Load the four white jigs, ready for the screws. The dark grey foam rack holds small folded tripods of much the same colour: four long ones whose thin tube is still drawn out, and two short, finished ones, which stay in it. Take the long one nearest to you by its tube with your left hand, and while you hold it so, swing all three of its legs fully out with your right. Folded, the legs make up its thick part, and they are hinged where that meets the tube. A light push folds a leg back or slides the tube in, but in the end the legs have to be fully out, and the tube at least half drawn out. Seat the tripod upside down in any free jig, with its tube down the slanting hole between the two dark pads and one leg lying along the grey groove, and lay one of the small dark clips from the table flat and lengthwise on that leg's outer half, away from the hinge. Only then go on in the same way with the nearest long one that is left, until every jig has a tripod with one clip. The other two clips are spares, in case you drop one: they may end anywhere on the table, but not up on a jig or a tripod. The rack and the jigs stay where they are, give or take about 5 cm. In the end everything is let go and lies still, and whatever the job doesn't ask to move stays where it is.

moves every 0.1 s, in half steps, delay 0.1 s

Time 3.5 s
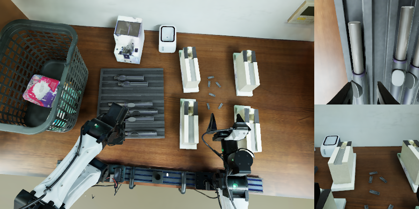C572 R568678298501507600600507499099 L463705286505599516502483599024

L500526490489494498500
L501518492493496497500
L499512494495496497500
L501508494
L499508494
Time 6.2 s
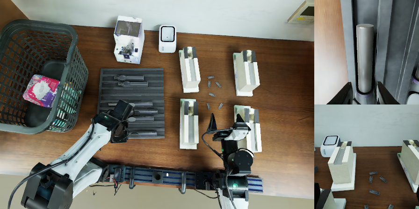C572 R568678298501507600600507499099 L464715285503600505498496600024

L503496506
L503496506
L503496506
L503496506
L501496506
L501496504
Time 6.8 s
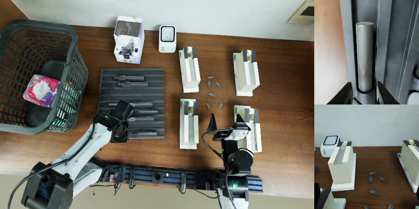C572 R568678298501507600600507499099 L465714286503600505498495600024

hold
hold
hold
L500506500496500503500
L500512500495502505500
L498516498493502505500
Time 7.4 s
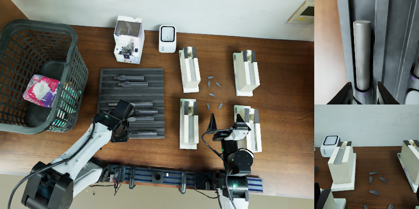C572 R568678298501507600600507499099 L465715286502600503498497600024

L498518498495500505500
L498516500494500503500
L498518500495500505500
L498518500495500505500
L498516500494500503500
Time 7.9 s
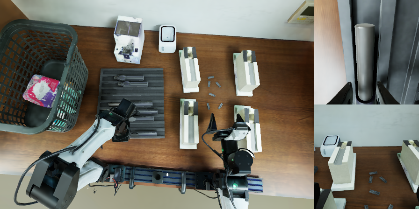C572 R568678298501508600600507499099 L465718285500600498498502600024

L498510500
L498506502
L498506500
L498506500
L498506500
L498506500
L498506500
L498506500
L500506500
L500506500
L498506500
L498506500
L498506500
R497480494490492502460 L500508500
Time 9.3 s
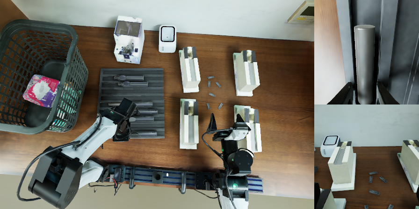C572 R568678298501508600600507499099 L465719285499600497498503600023

R494460491481484505460 L500510500
R476428492477474508460 L498510500500500502476
R451402496481464509460 L498510500500500502476
R428414504479460507460 L497484494508500497485
R422428509477460506471 L497458494517500491485
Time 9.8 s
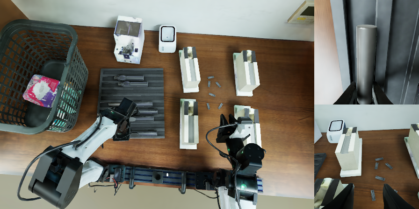C572 R566673297489531594599515506014 L465719286499600499498501600015

R417438512477464506486 L503432506521502478485
R421440515477468508500 L506420513519502469490
R445448511489478506500 L508444513510504474490
R450450514487482508500 L523448527504510465490
R439450512481478509500 L528450532495512458490
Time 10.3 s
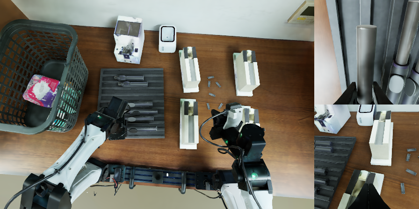C572 R552667298469548582595521523000 L465707290513599511496490599015

R424442518475474510500 L533446539492514449490
R420440519474472512500 L539446540491518445490
R416438518474472514500 L543444540490520441490
R413438516474470514500 L545440539492520438490
R411438514474470516500 L546436543496518438490
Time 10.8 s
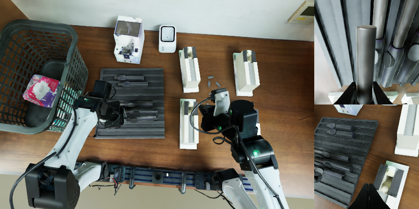C572 R537662302455566560589532532000 L469699300541591502498499600015

R411440514472468517500 L546434543496516438490
R411438513473468519500 L540440536497514444490
R409438513475468520500 L535448531500512451490
R411450511475468520500 L527460516502508465490
R418460505475470518500 L520470509504504475490
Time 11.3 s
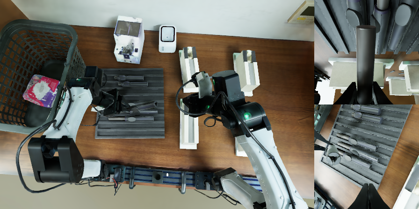C572 R522656306442575532581546537000 L473691308564576494505503600015

R438468502483476517500 L514478502503502483490
R445476501488478516500 L510482500502500486490
R453480498490480516500 L508484499500500488490
R453484496490480514500 L508486499500500490490
R461484496494482511500 L506488499501500492490
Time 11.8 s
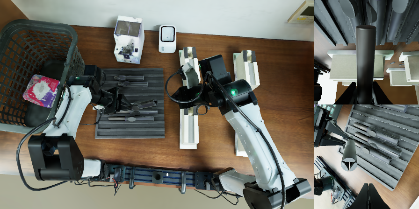C572 R514657307436575515574556536000 L475689308568573494506502600015

R465482496498484511500 L504492501
R469482497500484510500 L502494500
R471486497498484511500
R471488499498484511500
R469490497498486511500
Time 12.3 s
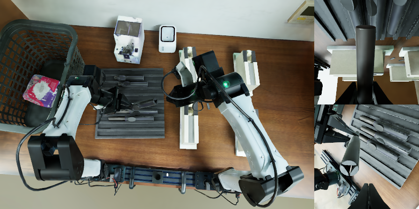C572 R511659307434575506571560536000 L475688308570571495506502600015

R473484496502488510500
R479478495504490510500
R484476499505490507500
R484478499505492507500
R484478501505492507500
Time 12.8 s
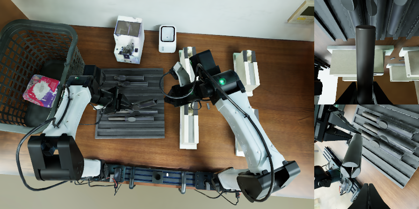C572 R509659306433574504570562536000 L475688308570571494506502600015

R484480501505492507500
R488482500505494505500
R491490497503496504500
R496496499
hold
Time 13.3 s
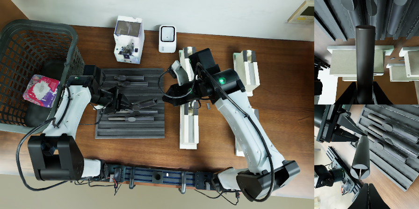C572 R507657306431572503567563539000 L475688308570571494506502600015

hold
hold
R492502503496504501514
R485508505492508501508
R479512506488512500500
R477516508484516501500
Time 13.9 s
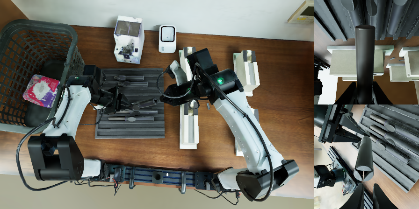C572 R505657306430571503567564538006 L475688308570571494506502600015

R481520507488514498500
R487522506489512498500
R490526504491510497500
R494532503493508495500
R494540501491508493500
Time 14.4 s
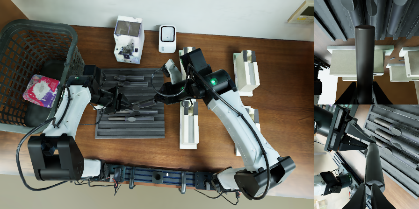C572 R500657307428570503566567534006 L475688308570571494506502600015

R494542499493506493500
R498540502493506493500
R505536503492506491500
R503532508492506491500
R502530512493506493500
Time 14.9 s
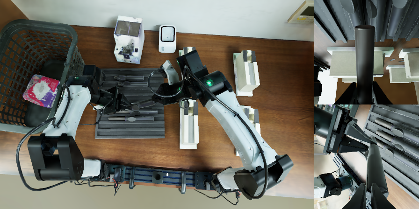C572 R499659308428570503566567534006 L475689308569572495506502600015

R499526518495506493500 L504496499
R498520525495506493500 L508494501
R492512538497506494505 L510492500499500494490
R487508543497506494505 L508492501499500494490
R482510554495506493500 L508492501499500494490
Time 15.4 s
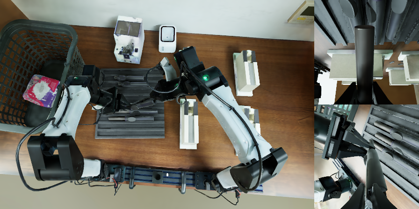C572 R496659313428570503566567534010 L474689308568573495505502600015

R477514560495506493500 L508494501
R468524566493506495500 L507494503
R462532565491504495500 L506496501
R454548556491504493500 L504498501
R447558547491504493500
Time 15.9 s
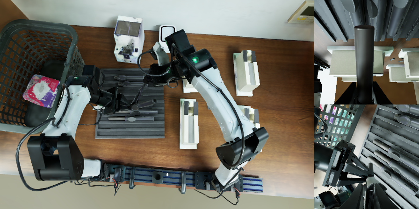C572 R489660327429570504567566534011 L475688308571570495505502600015

R446562529493504495500 L496504503
R452554526497506496500 L492508501501500506490
R466546516497508494500 L492508501501500508490
R473546506497508494500 L492508501501500508490
R487538506497508494500 L492508501501500506490
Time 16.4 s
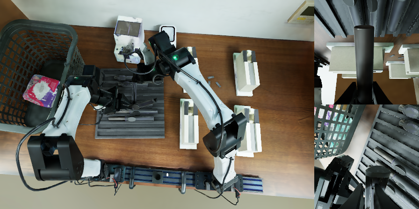C572 R478668330428570502566567534011 L476688308572570495505502600015

R500536502495508493500 L494506499
R527516494492508491500 L496504499
R548498486492508491500
R566484471495506493489
R572466460501506496489
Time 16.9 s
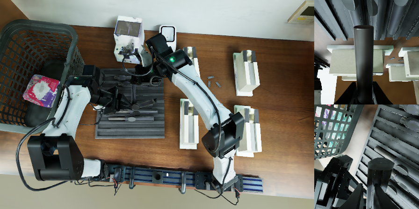C572 R479671327431572499568566530001 L475688308570571495505503600015

R572450460506506499500
R562452459506504501500
R552470461
R545488464
R540494469
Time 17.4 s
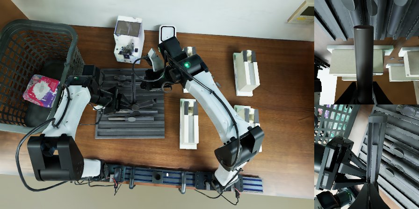C572 R488664320430572501568566532000 L475688308570571495505502600015

R536490474
R533488480
R531488481
R531492481
R531492479
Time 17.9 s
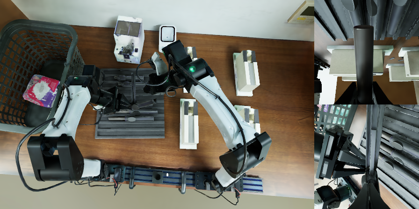C572 R491663316430572501568566532000 L475688308570571495505502600015

R531492481
R530490483
R526492488
R523496490
R521498493
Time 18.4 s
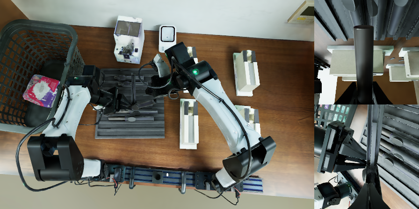C572 R492662315430572501568566532000 L475688307570571495505502600015

R521498493
R521496493
R517494495
R510496496
R504502499
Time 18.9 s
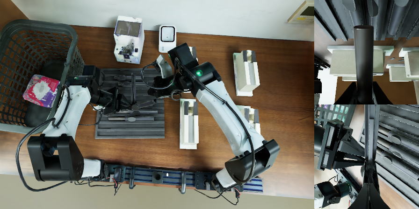C572 R495661314430571503568566531000 L475688307570571495505502600015

R502506500
R502504502
hold
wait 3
R504506487
R508510474
